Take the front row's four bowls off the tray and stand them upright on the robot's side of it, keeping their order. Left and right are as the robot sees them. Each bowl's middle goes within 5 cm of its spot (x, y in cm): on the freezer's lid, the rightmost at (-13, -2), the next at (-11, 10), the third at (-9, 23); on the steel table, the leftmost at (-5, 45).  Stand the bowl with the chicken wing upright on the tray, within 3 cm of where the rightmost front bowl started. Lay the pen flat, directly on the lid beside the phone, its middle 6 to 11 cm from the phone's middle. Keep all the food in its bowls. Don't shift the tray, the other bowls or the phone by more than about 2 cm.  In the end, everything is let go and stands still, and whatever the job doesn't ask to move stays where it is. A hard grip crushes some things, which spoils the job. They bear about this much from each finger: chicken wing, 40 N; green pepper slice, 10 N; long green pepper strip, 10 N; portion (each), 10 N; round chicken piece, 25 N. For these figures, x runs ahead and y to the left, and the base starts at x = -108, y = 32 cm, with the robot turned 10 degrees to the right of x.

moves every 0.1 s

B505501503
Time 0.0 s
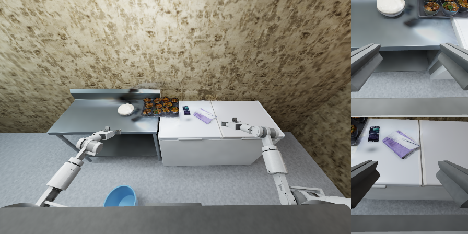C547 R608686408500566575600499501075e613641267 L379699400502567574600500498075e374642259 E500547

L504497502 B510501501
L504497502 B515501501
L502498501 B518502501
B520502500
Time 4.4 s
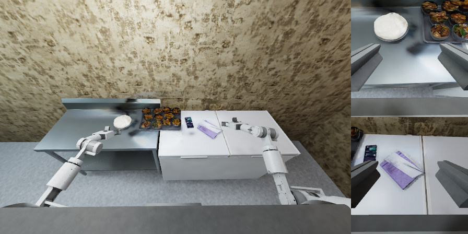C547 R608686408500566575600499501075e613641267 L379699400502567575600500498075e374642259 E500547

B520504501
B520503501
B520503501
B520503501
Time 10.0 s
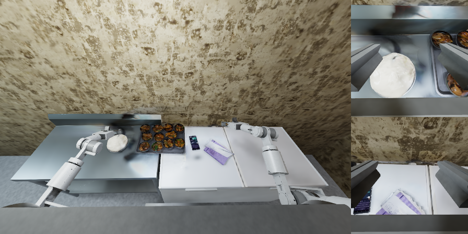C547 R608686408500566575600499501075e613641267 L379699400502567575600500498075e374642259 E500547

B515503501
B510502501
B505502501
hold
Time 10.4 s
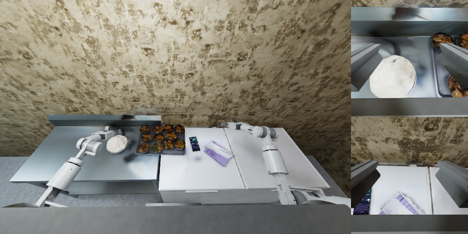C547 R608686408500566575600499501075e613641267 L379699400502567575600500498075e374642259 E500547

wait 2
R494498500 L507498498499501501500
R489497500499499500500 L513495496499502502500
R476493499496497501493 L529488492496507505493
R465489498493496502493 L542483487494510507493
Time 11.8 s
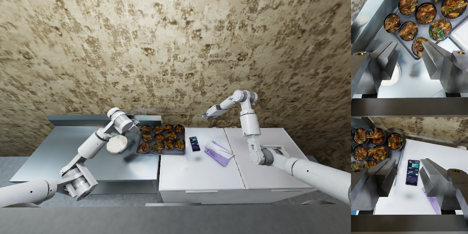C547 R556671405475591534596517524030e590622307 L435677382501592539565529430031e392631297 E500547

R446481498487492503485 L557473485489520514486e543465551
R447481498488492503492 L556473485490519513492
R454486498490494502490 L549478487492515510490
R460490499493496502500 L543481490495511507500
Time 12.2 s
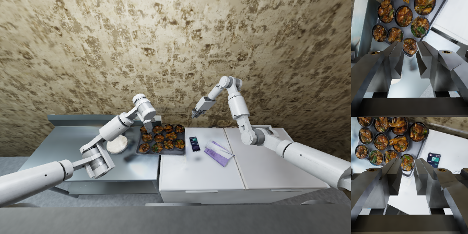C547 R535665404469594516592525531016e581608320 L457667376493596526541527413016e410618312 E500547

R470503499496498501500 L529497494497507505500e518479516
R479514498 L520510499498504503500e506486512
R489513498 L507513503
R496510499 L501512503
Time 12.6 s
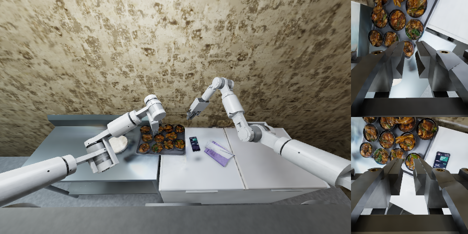C547 R527668403469594513591526531014e577604322 L464670374490597524534526410015e415613316 E500547

R499506499 L500507502
Le495498504
Le496497504
hold
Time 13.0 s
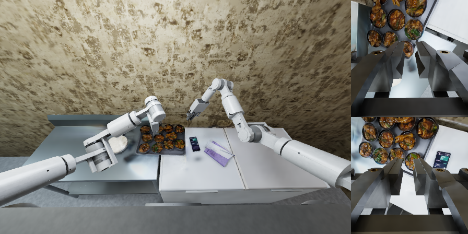C547 R527670403469594513591526531014e577605321 L464672374490597523534525409015e413613316 E500547

R500507500e500506501 L500507500e500507500
R500514500e500513501 L500514500e500514500
R500517500e500517501 L500517500e500518501
R500517501e500517501 L500518500e500518501
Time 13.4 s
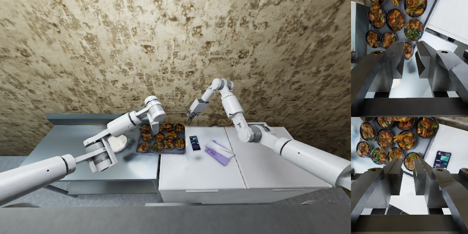C547 R527670403469594513591526531014e577605321 L464672375490597524534525410015e413613316 E500547

R500518500e500517501 L500518500e500518501
R500518500e500518500 L500518500e500518501
R500518500e500518500 L500518500e500518501
R499518500e500517501 L500518500e500518500
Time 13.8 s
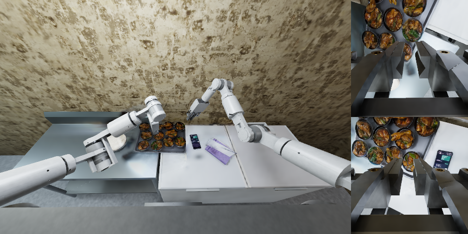C547 R527670403469594513591526531014e577605321 L464672375490597524534525410015e413613316 E500547

R500518500e500517500 L500518500e500518500
R500517500e500517500 L500518500e499518501
R500518500e500518501 L500518500e499518501
R500518500e500518501 L500518500e500518500
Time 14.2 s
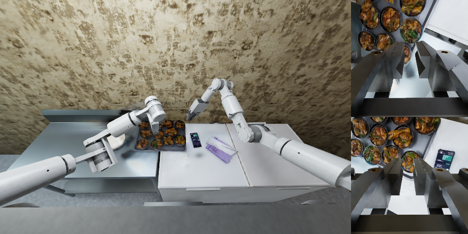C547 R527670403469594513591526531014e577605321 L464672375490597524534525410015e413613316 E500547

R500518500e500517500 L500518500e500518500
R500518500e500517500 L500517500e500518500
R500518500e500518501 L500517500e500518500
R500518500e500518501 L500518500e499519500
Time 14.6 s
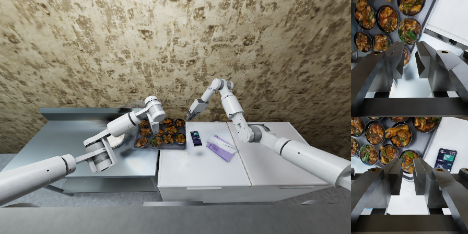C547 R527670403469594513591526531014e577605321 L464672375491597524534525410015e413613316 E500547

R500517500e500517501 L500518500e499518500
R500517500e500517500 L500518500e499518500
R500518500e499517500 L500518500e499518500
R500518500e500518500 L500518500e500519500
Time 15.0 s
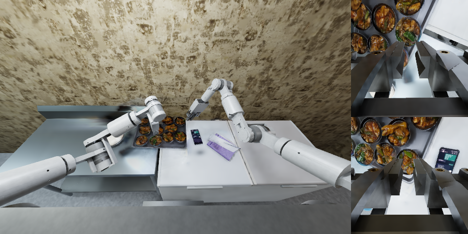C547 R527670403469594513592526531014e577605321 L464672375491597524534525410015e413613316 E500547

R500518500e500518501 L500518500e500519500
R500518500e500518501 L500518500e499518500
R500518500e500517500 L500518500e499518500
R500518500e500517500 L500518500e499518500
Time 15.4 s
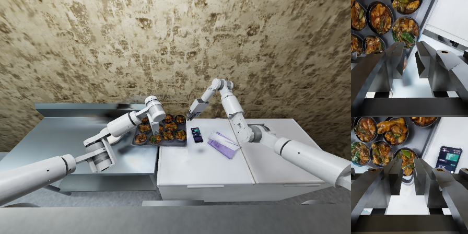C547 R527670403469594513591526531014e577605321 L464672375491597524534525410015e413613316 E500547

R500518500e500518500 L500518500e499518500
R500518500e500517501 L500518500e500519500
R500518500e500517501 L500518500e500519500
R500517501e500517501 L500518500e499518500
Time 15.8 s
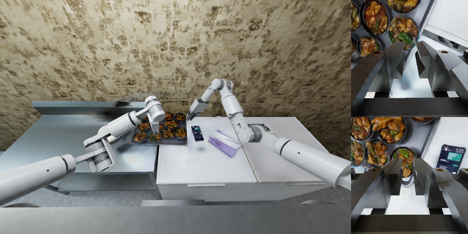C547 R527670403469594513591526531014e577605321 L464672375490597524534525410015e413613316 E500547

R500518500e500517501 L500518500e499518500
R500518500e500518500 L500518500e499518500
R501518500e499518500 L500518500e499519500
R500518500e500518500 L500518500e499519500
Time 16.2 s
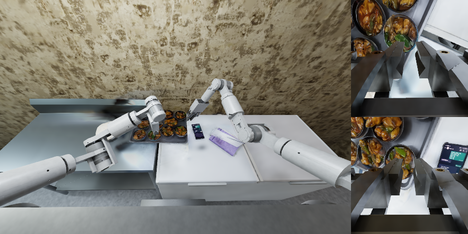C547 R527670403469594513592526531014e577605321 L464672375490597524534525410015e413613316 E500547

R500518500e500517501 L500518500e500518500
R500518500e500517500 L500518500e499518500
R500518500e500518500 L500517500e499518500
R500518500e500518501 L500518499e500519500
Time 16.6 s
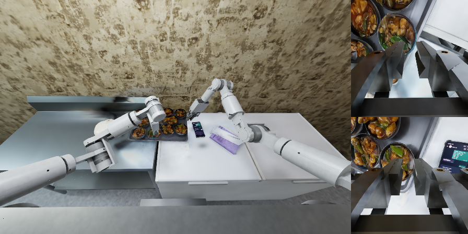C547 R527670403469594513591526531014e577605321 L464672375491597524534526410015e413613316 E500547

R500517500e500517501 L500518500e499519500
R500518500e500517500 L500518500e499518500
R500518500e499517500 L500518500e500518500
R500512500e500512500 L500512500e500513500
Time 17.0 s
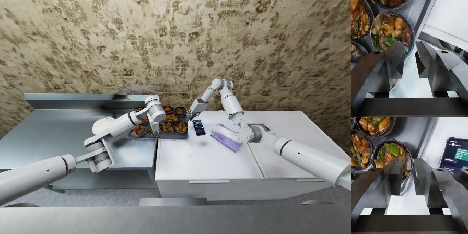C547 R527670403469594513592526531014e577605321 L464672375491597524534526410015e413613316 E500547

R500506500e500506501 L500506500e500506500
R500502500e500503501 L500503500e499504501
R500502500e500504501 L500502500e499504501
R500503500e499505501 L500503500e500505501
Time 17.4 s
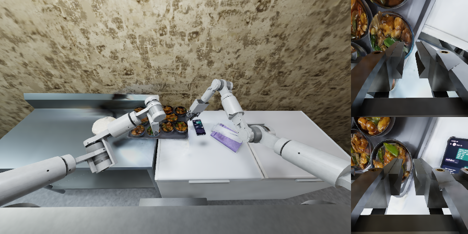C547 R527671403469594513591526531014e577605321 L464673375490597524534526410015e413613316 E500547

R500503500e499505501 L500503500e500506502
R500503501e499506501 L500503500e499506502
R500504500e500505501 L499504500e499505501
R500502500e500503500 L500503500e500504500
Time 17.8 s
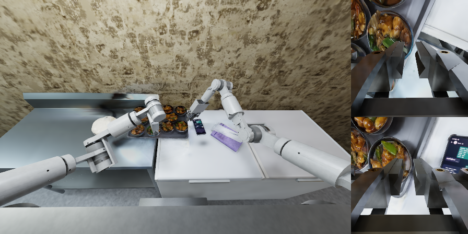C547 R527671402469594513592526531014e577605321 L464672375490597524534526410015e413613316 E500547

R500502500e499504501 L500503500e500504501
R500503500e499504501 L500503500e500505501
R500503500e499505501 L500503500e500505502
R500503500e499506501 L500503500e500506502
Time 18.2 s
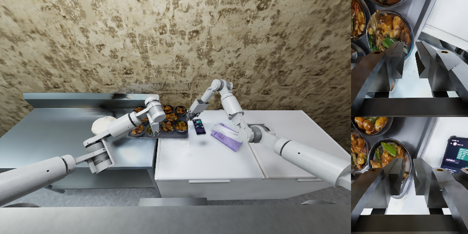C547 R527671403469594513592526531014e577605321 L464673375490597524535526410015e413613316 E500547

R500503501e499507501 L500502500e500506503
R500504500e500505501 L500504500e499505501
R500502500e500503500 L500503500e500503500
R500503500e500504501 L500503500e500504501
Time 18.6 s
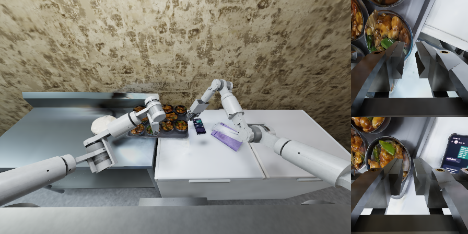C547 R527671403469594513592526531014e577605321 L464672375490597524534526410015e413613316 E500547

Re500504501 Le499504501
Re499503501 Le500503502
Re499503501 Le500503502
Re499503501 Le499503502
Re499503501 Le500503502
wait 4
R500505500500499500500 L500505500
R499510501500498500500 L501509501
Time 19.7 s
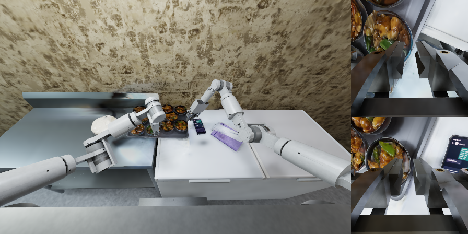C547 R527672403469594513591526531014e577605321 L464673375491597524534526410015e413613316 E500547

R497516501500497500500 L501515502
R496521500 L500519503e492499504
R496518499 L499516503e491498506
R497513499 L498511503
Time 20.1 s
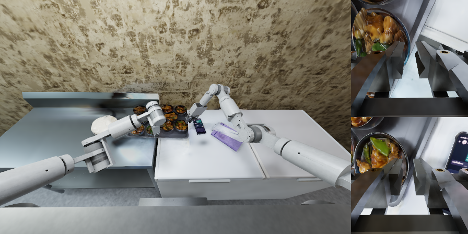C547 R526680403469594513591525533014e577605321 L464680376491597524534525410015e411613317 E500547

R498509500 L499508502
R498508499 L499507502
R499504499500499500485 L499504501500500500485
R499501500500499500485 L500501500500500500485e494495507
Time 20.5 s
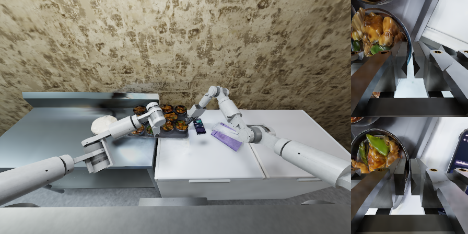C547 R525682403469594512590526534005e577605321 L465682376491597524535525410005e411613317 E500547

R500500500500500500494 L500500500500500500494e493494509
R500500500
R500495500 L500496500
R500492500 L500492500
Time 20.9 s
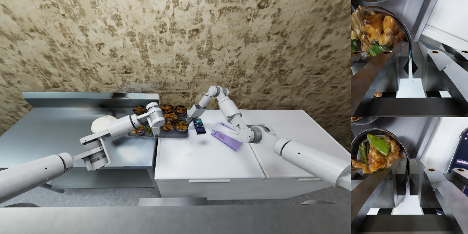C547 R525682402469594512590526534004e577605321 L464682376490597524534525410003e409612319 E500547

R500486500 L500486500
R500482500 L500482500e496489511
R499486500 L500486500e495490511
R499491501 L499491502
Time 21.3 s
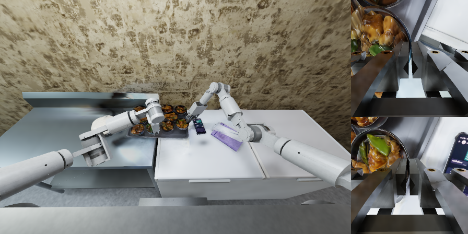C547 R526676402469594512590526534003e577604321 L465676376491597523534525409003e409609322 E500547

R500496500 L500496501
hold
hold
hold
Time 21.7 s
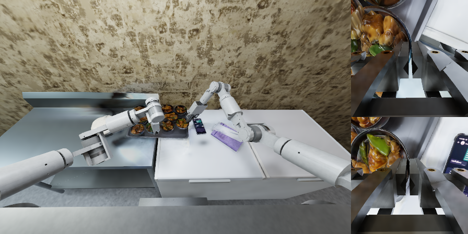C547 R526675402469594512590526534003e577604321 L465675376491597523534525409003e409609322 E500547

hold
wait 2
R504501496 L501501495500501500498
R507501491500499500496 L502500490500503500498
R516501479500496500496 L504500481500509500498
